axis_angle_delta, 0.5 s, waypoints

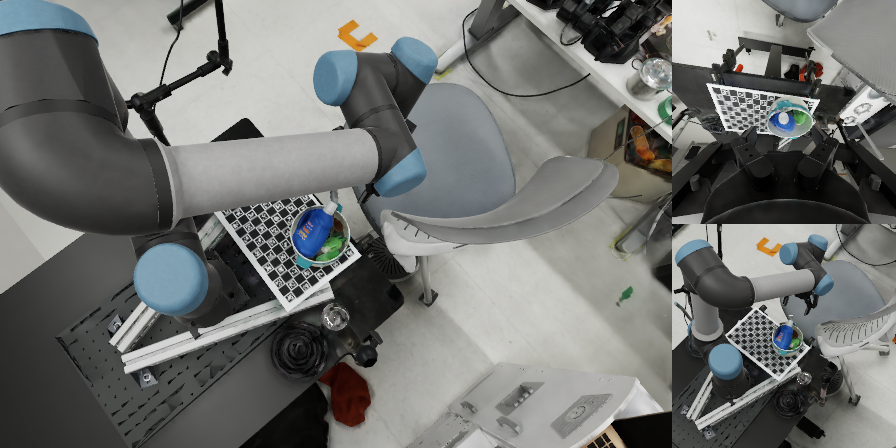R 358 -31 319, -55 -11 -82, 19 -98 0, 85. Camera 157 -263 1160, 16 21 -97, 79 -61 0

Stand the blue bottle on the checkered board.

position: -3.1 -0.4 -4.5; rotation: 0.23 0.63 0.74 1.3; gripper: 4.5
